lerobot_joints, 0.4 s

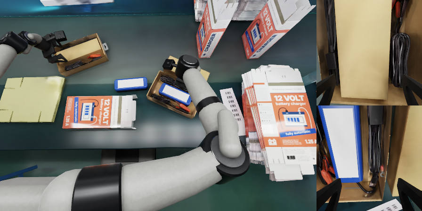R joints -50 70 -57 -95 3 38 -62, 431 -404 128, 1 -3 -100, 90 -44 2, 74. L joints -49 24 -37 -55 -12 26 -64, 611 227 97, 19 -23 -95, -92 -39 -8, 88. Camera 130 -278 788, 26 0 -96, -1 -100 -1
{"right_j1.pos": -50.3, "right_j2.pos": 69.8, "right_j3.pos": -56.6, "right_j4.pos": -95.1, "right_j5.pos": 3.2, "right_j6.pos": 38.1, "right_j7.pos": -62.2, "right_grip.pos": 82, "left_j1.pos": -49.0, "left_j2.pos": 23.9, "left_j3.pos": -36.9, "left_j4.pos": -55.0, "left_j5.pos": -12.2, "left_j6.pos": 26.4, "left_j7.pos": -63.7, "left_grip.pos": 98}

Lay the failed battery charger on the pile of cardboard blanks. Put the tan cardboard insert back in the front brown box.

{"right_j1.pos": -50.0, "right_j2.pos": 65.2, "right_j3.pos": -52.2, "right_j4.pos": -85.1, "right_j5.pos": -0.9, "right_j6.pos": 31.6, "right_j7.pos": -67.9, "right_grip.pos": 100, "left_j1.pos": -52.2, "left_j2.pos": 31.0, "left_j3.pos": -45.0, "left_j4.pos": -73.9, "left_j5.pos": -2.2, "left_j6.pos": 41.0, "left_j7.pos": -60.5, "left_grip.pos": 100}
